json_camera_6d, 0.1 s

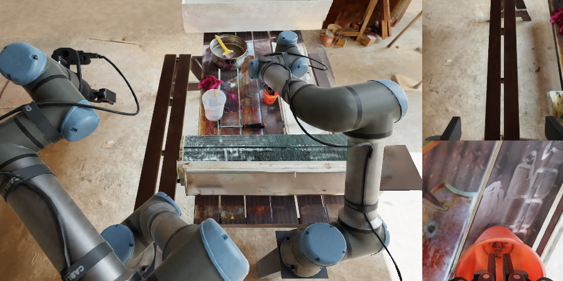R 301 -236 1241, 0 53 85, 94 -29 18, 10. L -345 -118 755, 0 5 100, 100 0 0, 87. Camera 997, 0 -52 -85
{"right": {"position": [0.301, -0.236, 1.241], "rotation": [-0.344, -0.795, 0.499, 0.939, -0.292, 0.183], "gripper": 0.010}, "left": {"position": [-0.345, -0.118, 0.755], "rotation": [-0.004, -0.999, 0.053, 1.000, -0.004, -0.001], "gripper": 0.087}}

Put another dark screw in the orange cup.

{"right": {"position": [0.316, -0.252, 1.198], "rotation": [-0.266, -0.817, 0.511, 0.964, -0.226, 0.140], "gripper": 0.011}, "left": {"position": [-0.345, -0.118, 0.755], "rotation": [-0.004, -0.999, 0.053, 1.000, -0.004, -0.001], "gripper": 0.087}}
